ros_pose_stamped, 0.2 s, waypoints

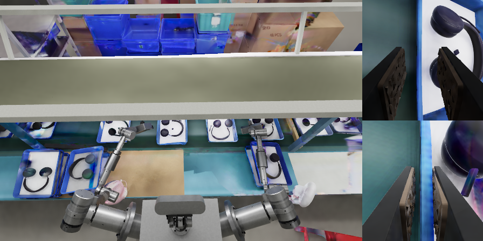R 703 -580 32, 64 -31 -70, 0 -91 41, 11. L 642 224 118, 51 -45 -73, 1 -85 53, 25. Camera -103 -1 1375, 54 -1 -84, -2 -100 0
right_pose: {position: {x: 0.7026, y: -0.5803, z: 0.0322}, orientation: {x: 0.920, y: 0.073, z: 0.332, w: 0.196}}
right_gripper: {position: 0.0111}
left_pose: {position: {x: 0.6424, y: 0.2235, z: 0.1180}, orientation: {x: 0.927, y: 0.077, z: 0.254, w: 0.265}}
left_gripper: {position: 0.0246}

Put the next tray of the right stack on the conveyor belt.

right_pose: {position: {x: 0.7031, y: -0.5802, z: 0.0320}, orientation: {x: 0.920, y: 0.073, z: 0.332, w: 0.195}}
right_gripper: {position: 0.0239}
left_pose: {position: {x: 0.6425, y: 0.2234, z: 0.1181}, orientation: {x: 0.927, y: 0.077, z: 0.254, w: 0.265}}
left_gripper: {position: 0.0253}
